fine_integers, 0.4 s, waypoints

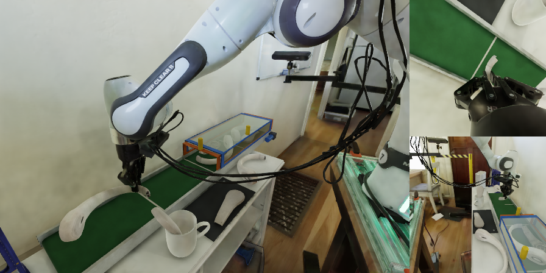R 716 162 92, -1 3 -100, -21 98 3, 16. Camera 318 571 514, 33 -85 -42, -93 -36 0
71634,16190,9196,3359,-31190,-427,1630

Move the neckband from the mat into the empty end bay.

72451,16308,9901,3108,-31267,106,0
